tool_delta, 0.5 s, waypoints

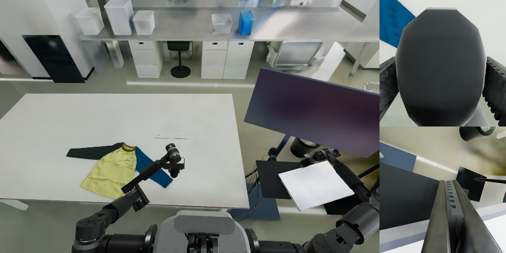R 827 1180 640, 34 88 33, 88 -42 22, 0. L -120 1151 572, 0 100 0, 100 0 -4, 60. Camera 1336, -1 77 64, 100 1 0

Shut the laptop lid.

R488494495500500500501 L500503500500500501495
